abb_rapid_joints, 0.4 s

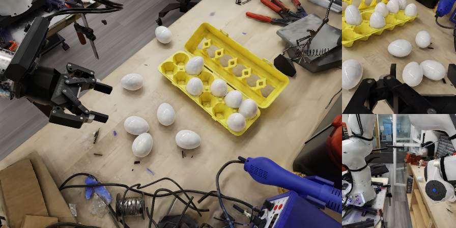R joints -8 21 -13 -134 106 125 18, 577 -63 112, 68 55 -49, 69 -70 17, 75. Camera 843 -155 554, -30 34 -89, 74 67 1
MoveAbsJ [-8.4,20.9,-12.7,-134.4,106.1,125.2,17.5], vmax, fine, tool0;
g_MoveTo 75.3;

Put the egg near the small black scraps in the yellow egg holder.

MoveAbsJ [-8.5,26.5,-9.5,-134.2,122.4,125.5,21.0], vmax, fine, tool0;
g_MoveTo 76.0;
